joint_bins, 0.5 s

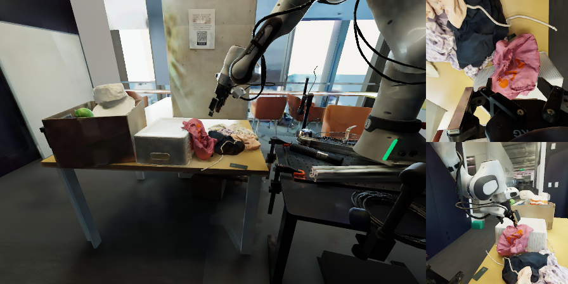R joints -18 32 4 -115 0 170 -7, 677 -168 246, 36 -6 -93, 14 99 -1, 89. Camera 423 711 482, 26 -88 -40, -96 -28 0

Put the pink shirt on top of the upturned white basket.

94 173 155 153 104 163 81 255
